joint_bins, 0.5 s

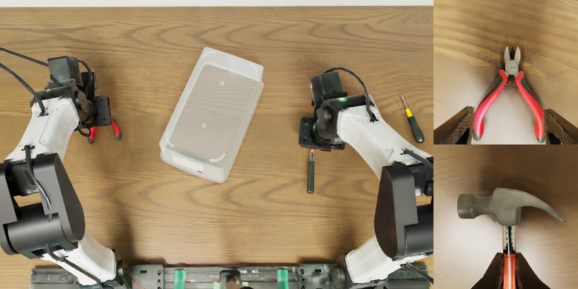R joints 9 101 62 -43 2 15, 326 -213 41, 12 -3 -99, -14 -99 1, 9. L joints 11 104 68 -34 2 3, 388 329 66, 32 4 -95, 14 -99 0, 52. Camera 26 35 898, 32 -1 -95, -1 -100 0

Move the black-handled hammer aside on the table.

158 125 120 128 136 169 0 128 128 128 128 128 128 141
